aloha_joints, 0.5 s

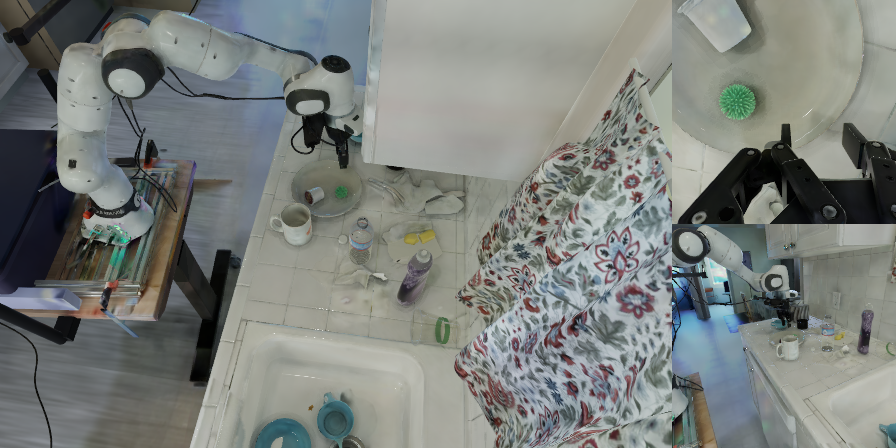R joints 19 27 -8 -98 3 128 2, 668 138 283, 7 -2 -100, -15 99 -3, 49. Camera 683 -743 1308, -2 53 -84, 100 4 0
[0.336, 0.464, -0.144, -1.706, 0.052, 2.234, 0.038, 0.56]

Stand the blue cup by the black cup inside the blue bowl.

[0.591, 0.678, -0.171, -1.345, -0.141, 2.113, 0.391, 0.44]
